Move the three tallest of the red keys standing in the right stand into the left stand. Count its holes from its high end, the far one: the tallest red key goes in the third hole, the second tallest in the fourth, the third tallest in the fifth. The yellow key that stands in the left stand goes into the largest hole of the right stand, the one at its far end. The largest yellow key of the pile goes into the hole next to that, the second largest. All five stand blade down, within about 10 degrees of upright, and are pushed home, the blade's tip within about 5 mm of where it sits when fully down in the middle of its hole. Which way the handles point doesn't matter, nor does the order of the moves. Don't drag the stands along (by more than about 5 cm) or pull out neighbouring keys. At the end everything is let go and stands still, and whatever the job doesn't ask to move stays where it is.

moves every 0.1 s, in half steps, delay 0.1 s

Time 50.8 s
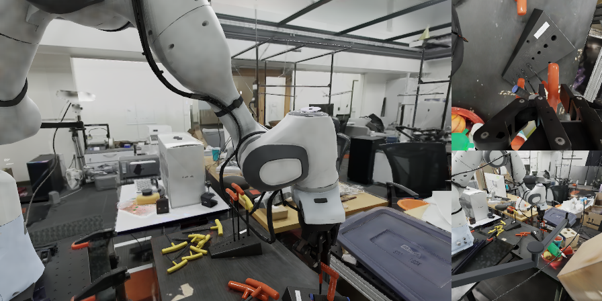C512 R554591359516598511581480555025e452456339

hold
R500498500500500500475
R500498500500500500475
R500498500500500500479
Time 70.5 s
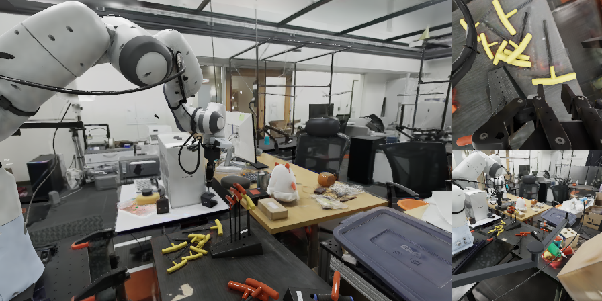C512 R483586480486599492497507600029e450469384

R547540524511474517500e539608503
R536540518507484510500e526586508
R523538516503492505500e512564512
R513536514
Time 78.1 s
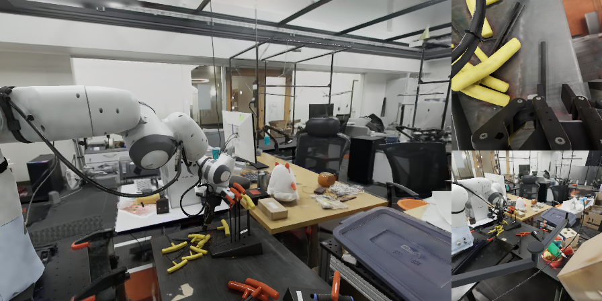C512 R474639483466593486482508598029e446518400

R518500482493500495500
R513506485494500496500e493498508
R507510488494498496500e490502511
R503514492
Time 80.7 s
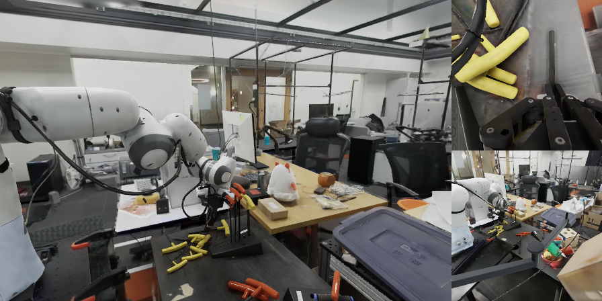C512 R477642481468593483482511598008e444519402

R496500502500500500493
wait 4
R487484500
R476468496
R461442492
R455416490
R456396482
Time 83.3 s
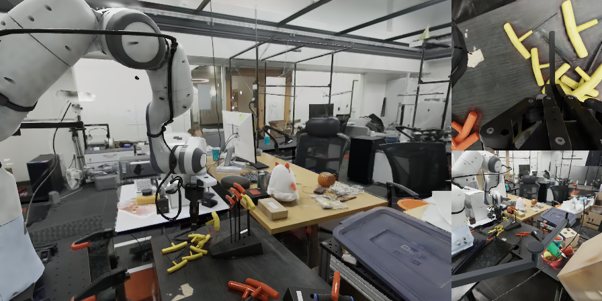C512 R469616441496599486488514598008e448462379

R531450432508504474493
R536450423508506470493
R529454441506504475493
R533454444508504474493
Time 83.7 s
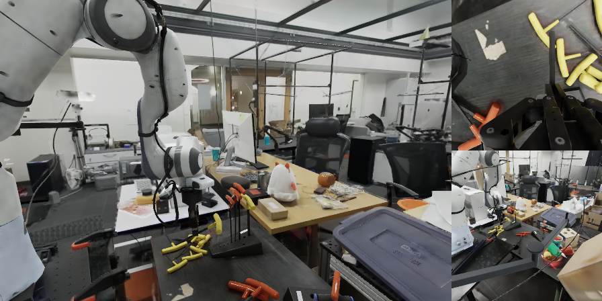C512 R473614429506599487491514599008e445455376

R541454447508504471493
R551454440509504469493
R541458456508504476493
R549458459508504476493
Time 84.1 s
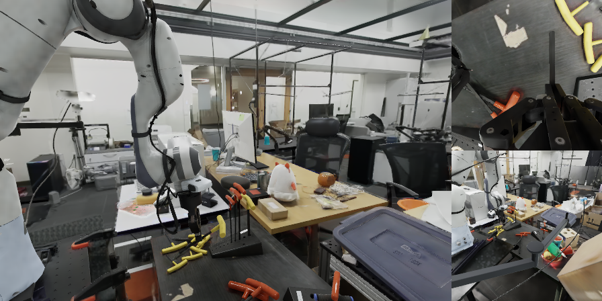C512 R478612418518598488493514599008e441451376

R557460461508504474493
R569462455508502471493
R555466471509502478493
R565470478509502478493
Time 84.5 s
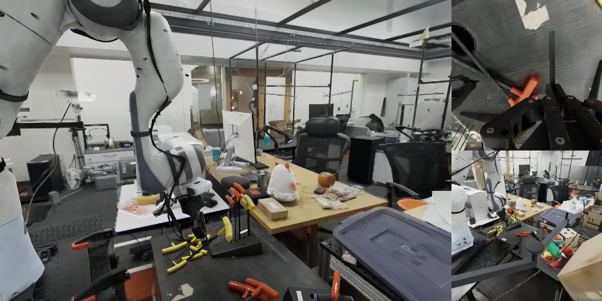C512 R485610408528595488496514599008e439449375

R577474480510502475493
R592476478511502472493
R578480487509502478493
R583486484507502479493
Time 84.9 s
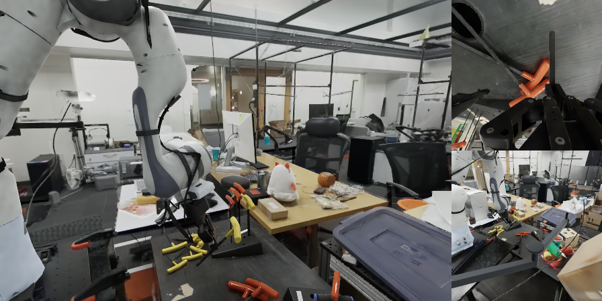C512 R493608401538592490498511599008e440449374

R590490479507504477493
R601494474508504474493
R581496483507502481493
R583498484507502481493
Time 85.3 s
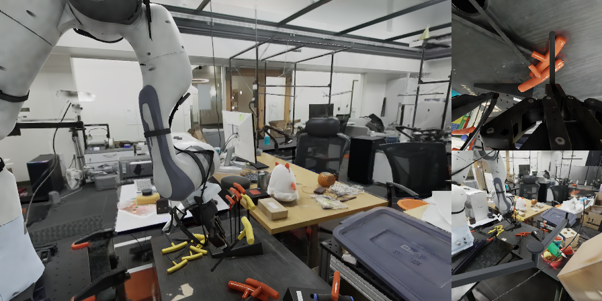C512 R503607395548587490501511599008e442450372

R589498482507502479493
R599496479508502474493e536524456
R580496486508502480493e532520456
R583498482508502480493
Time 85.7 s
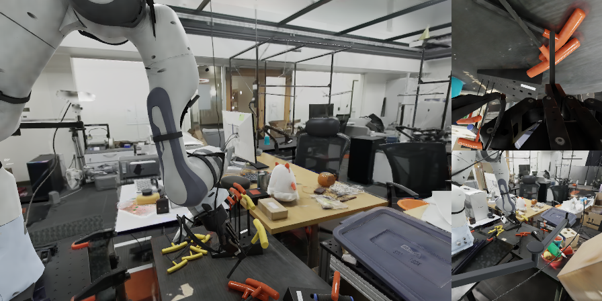C512 R514608390556582491503510600008e445452368

R589496477507502479493
R599496474508502476493
R580496486508502480493e532526447
R583498482508500480493e534530437
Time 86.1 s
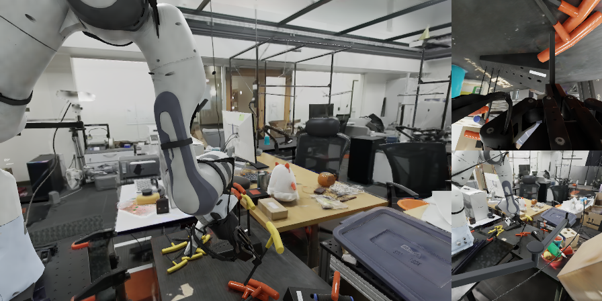C512 R524608384564576491505508600008e449455363

R587498478507502479493
R599498466507502477493
R582498476507502481493e529534437
R583498482507500481493e531540432
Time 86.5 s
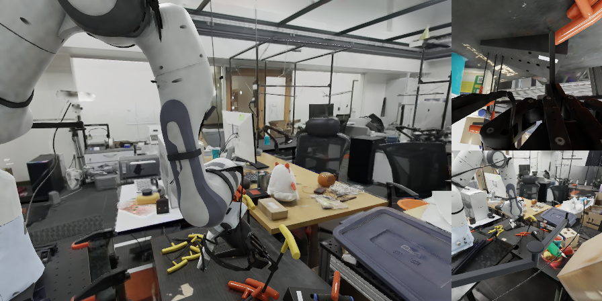C512 R534608378571570491507506600008e454459355

R588498480507500479493
R590498474505500478493
R594502479503500483493e528554438
R589506490505500487493e528556442
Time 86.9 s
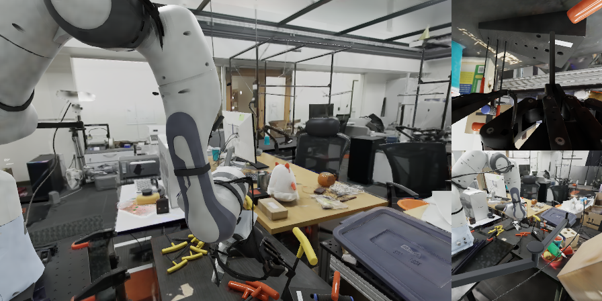C512 R544608373577563491508503600008e457464347

R573506500505500491493
R568508503
R561508506
R557504512e515542471
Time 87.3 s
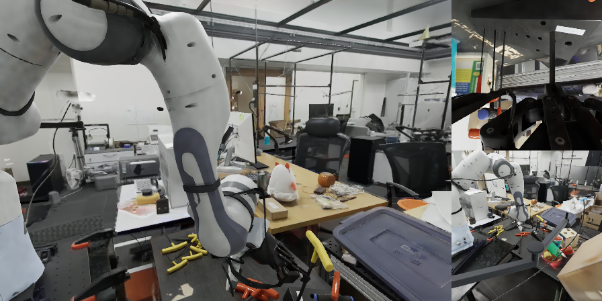C512 R553610372580560491510500599008e460470341

R551504513e512538470
R544502508
R538506501
R537506502
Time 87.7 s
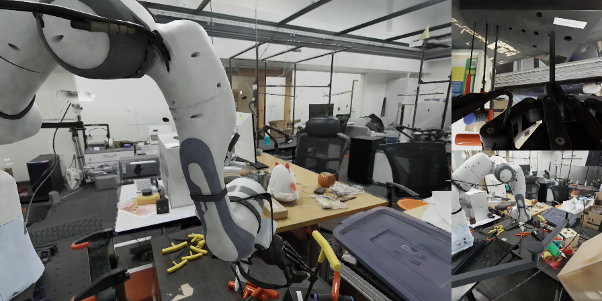C512 R557611373580559492510500599008e461474339

R534506506
R535506508499494503493
R530504508499494503493
R524502508499494503493e506520484
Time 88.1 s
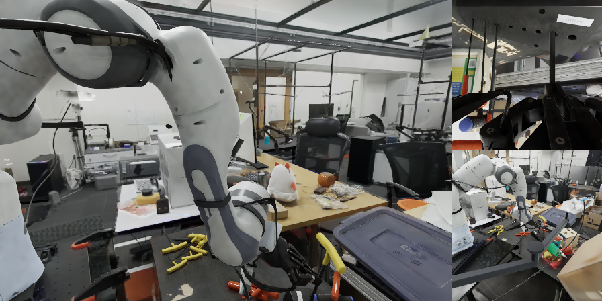C512 R560612372581558491511501599008e462476338

R520500508e503516483
R517498507
R515496504
R515496504
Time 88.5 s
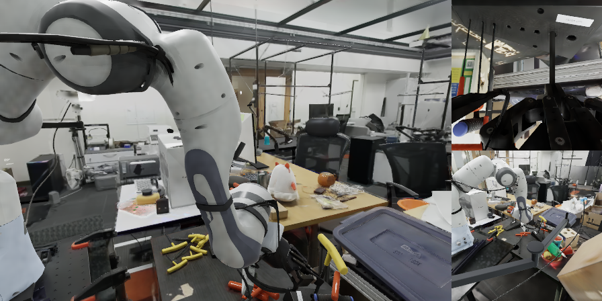C512 R561613373580559491510501599008e463478337

R513496505
R509498505
R504500503
hold
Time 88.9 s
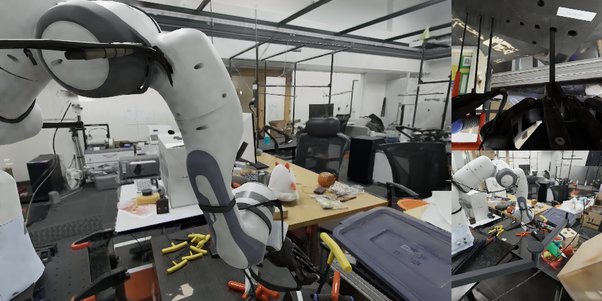C512 R563612373580559493508501600008e463478336

hold
hold
hold
hold
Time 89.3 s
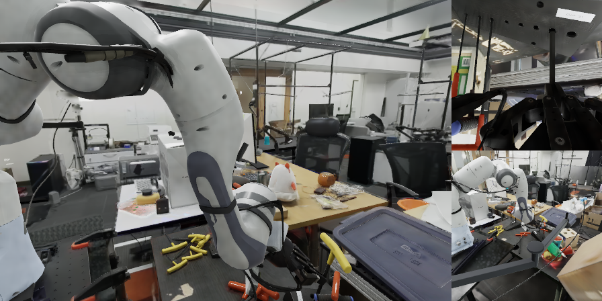C512 R563612373580559493508501600008e463479336

hold
R504500498
R508500498
R508500498
R506502499
R502504499
R502504499
hold
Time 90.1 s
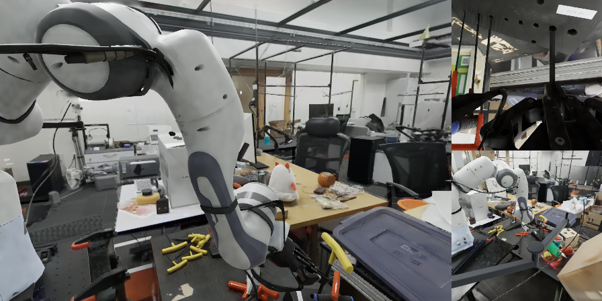C512 R564612373580559493508501600008e463479336

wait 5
R500504500
R500506500
R500510500
R500512500
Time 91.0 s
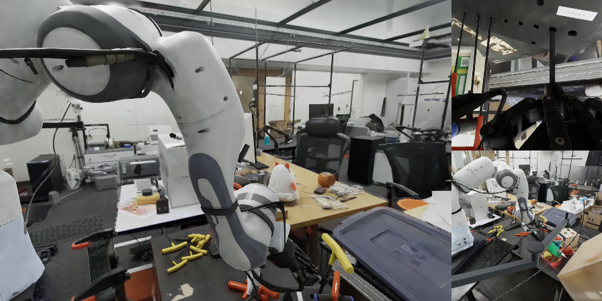C512 R564613373580559493508501600008e463480336

R501512502
R503510501
R505508502
R504508503
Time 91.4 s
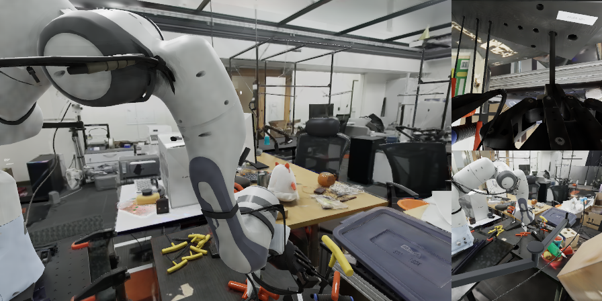C512 R564614373580560493508501600008e464481336

R504506503
R503506505
R497504504498500492493
R491504504497500484493
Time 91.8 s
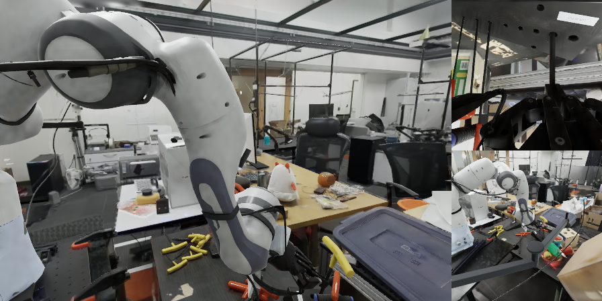C512 R564615373580560493508501600008e464482336

R485504505497502475493
R478504504499504471493
R475504503500504473493
R471504505501504475493
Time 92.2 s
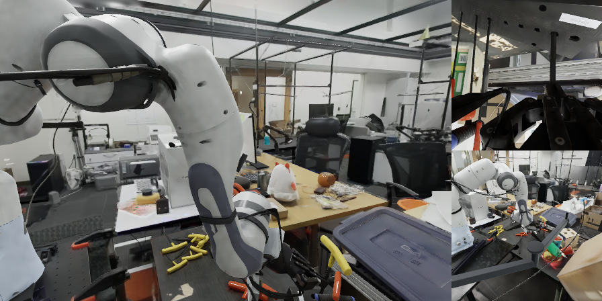C512 R564615373585551493507503600008e464483336

R470506503502504472493
R469506504502504472493
R471506505502502477493
R476504505504502485493
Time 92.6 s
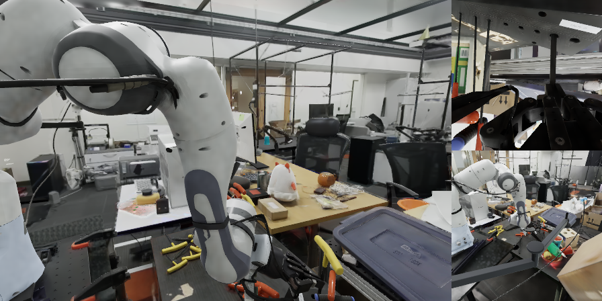C512 R562615373591541491508504600008e465484339

R481502502505502491493
R482500500506502495493
R484498499505502497493
R484498499505502497493
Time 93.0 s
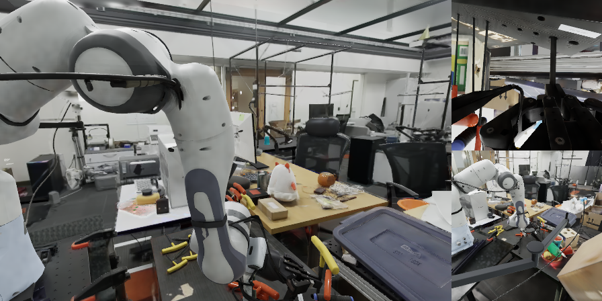C512 R561616374592537491508504600008e465484344

R484498499
R487498500
R489496501
R494496501
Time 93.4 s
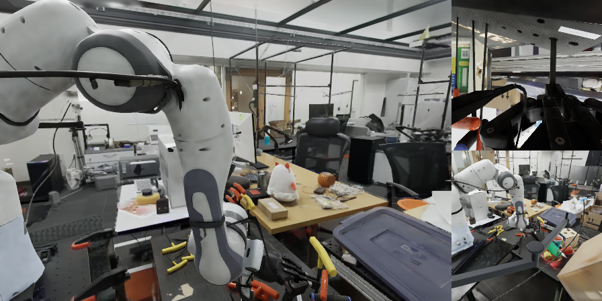C512 R560616374593536491509502600008e465484345

R498496501
R500494500
R504494500
R504494500
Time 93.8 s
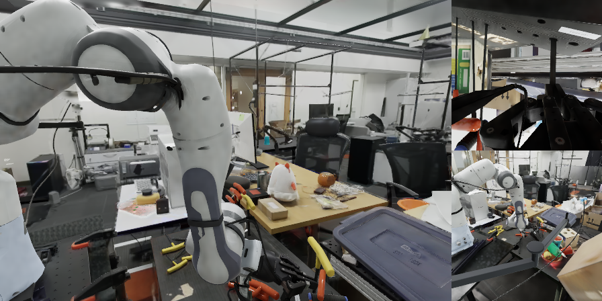C512 R558616374593537491509502600008e465484345

R506494499
R506494499
R506494499
R506494499
R506494499
R506496499
R506496499
R504496500
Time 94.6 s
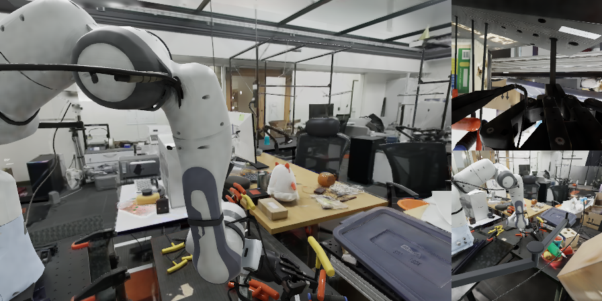C512 R559616374593537491509502600008e465483345

R504498500
hold
R498506501
R498508501
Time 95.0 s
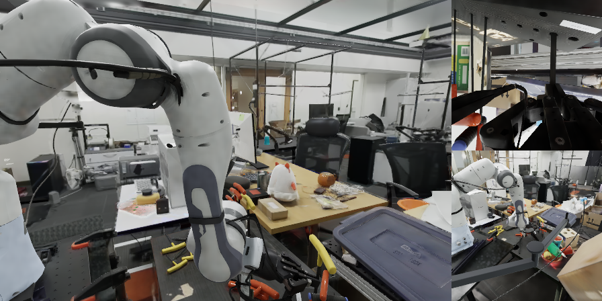C512 R559614374593536491509502600008e465483345

R496508500
R492492502
R487474502
R496472502502500513493
R504474500502500523493
R510476497502500528493e487466460
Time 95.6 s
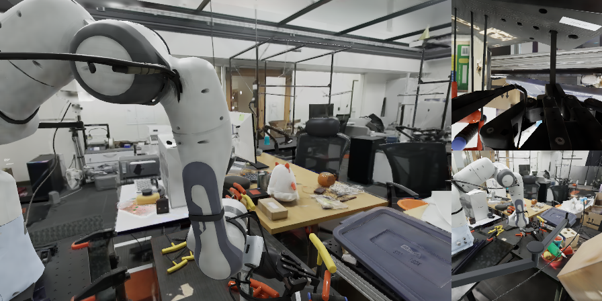C512 R559613374592539492509501600008e464481345

R517482494501500530493e490480452
R519494489501502530493
R519506484502502532493
R516508488502502523493
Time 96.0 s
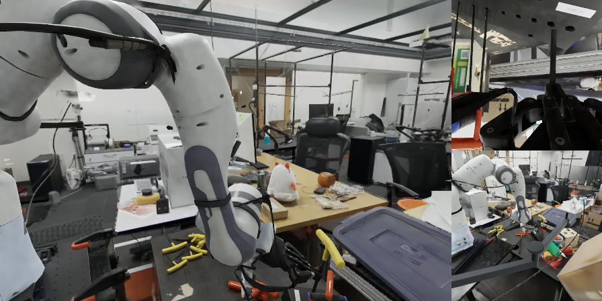C512 R561611374585553492508501600008e463476341

R513510496502500514493
R508512498501500506493
R504514500
R504514498e503518479
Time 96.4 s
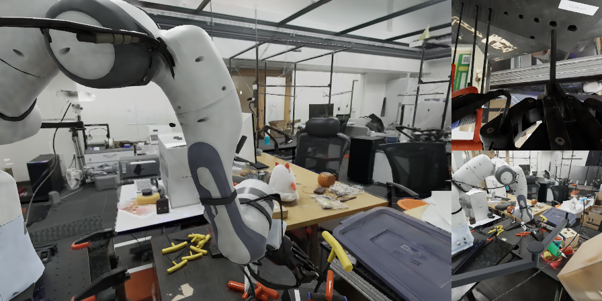C512 R562611373581559493508501600008e462476340

R504514498e503518479
R505512496
R505512493
R505512493
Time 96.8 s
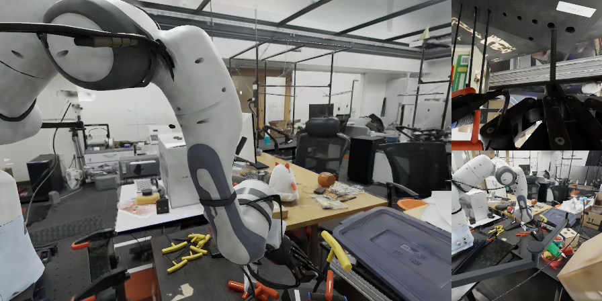C512 R562611374580559493508501600008e463477339

R505508496
R504506498
hold
hold
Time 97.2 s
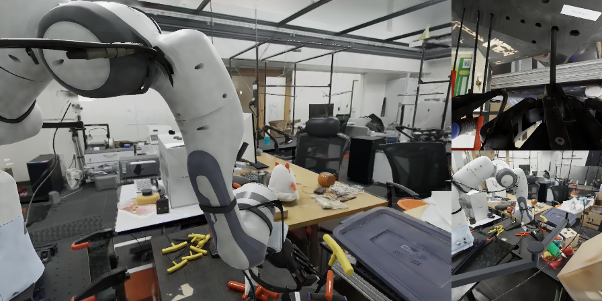C512 R563613373580560493508501600008e463479337

R501496502
R500496500
hold
hold
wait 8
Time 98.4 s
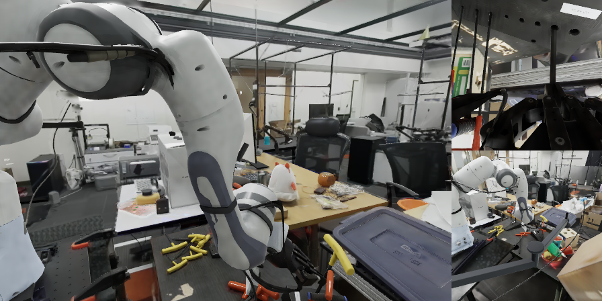C512 R563613373580559493509501600008e463479337

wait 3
R494496501
R494494501
R494494501
R496492500
R498492501
R500492500
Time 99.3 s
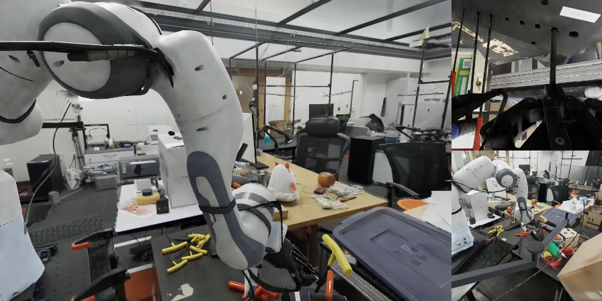C512 R562613373580560493508501600008e463479337

R500492500
R500494500
R498496501
hold
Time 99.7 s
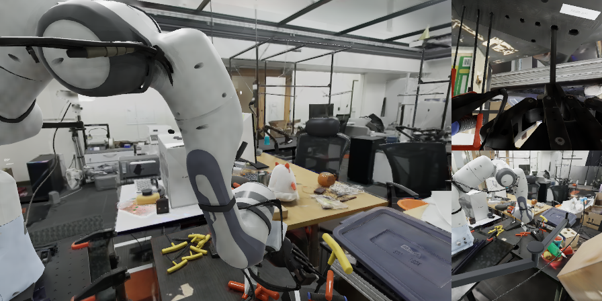C512 R562612373580559493508501600008e463478337

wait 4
R502504499
R503508501
R503512501
R503514501
R505516502
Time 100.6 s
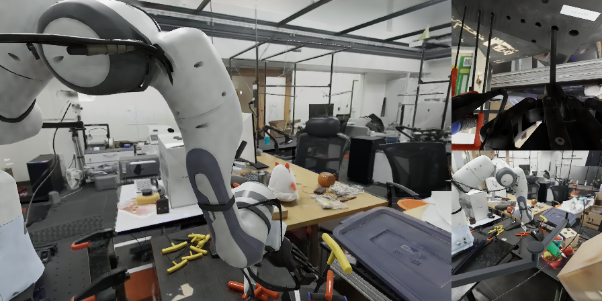C512 R562612373580559493508502600008e463478337

R506518504
R509518505
R510520506
R510520506
R512520506
R505518506501500493493
R501516506499500485493
R491518509498500477493
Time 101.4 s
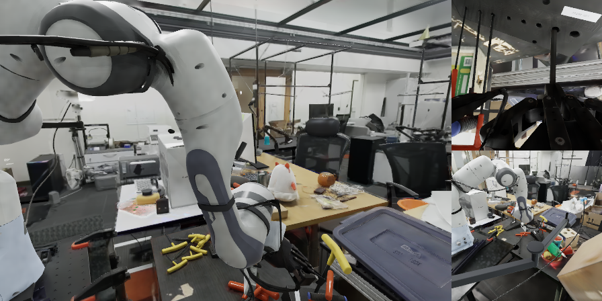C512 R562613373581558492508503600008e463478338

R483518511498498472493e508530494
R481518511499498476493e508530494
R482516513499498476493
R485512514501498475493
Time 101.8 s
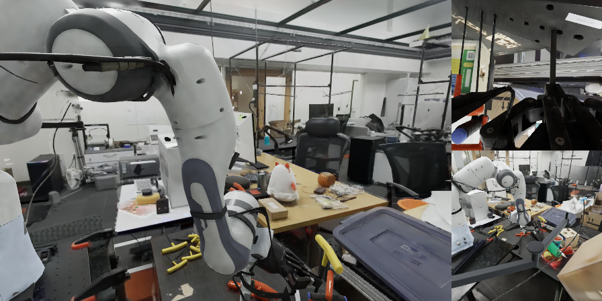C512 R560614372587547489510505599008e464480339

R485508516501496475493
R488510517501496479493
R493510517502494486493
R497510517503494492493
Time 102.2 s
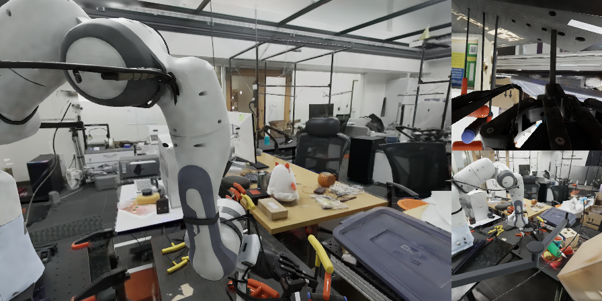C512 R557614372592537488511506599008e464482342

R500510513503496496493
R501510511
R500512509
R500512509
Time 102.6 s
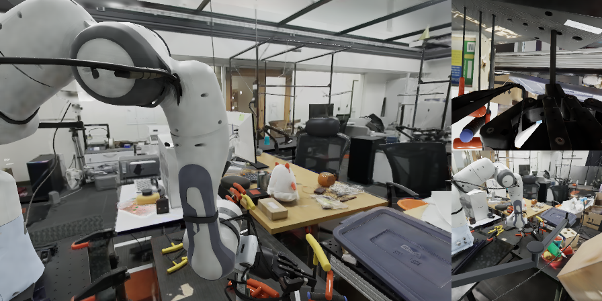C512 R557613373593535489510506599008e465482345

R501512506
R500512504
R500512504
R499512503
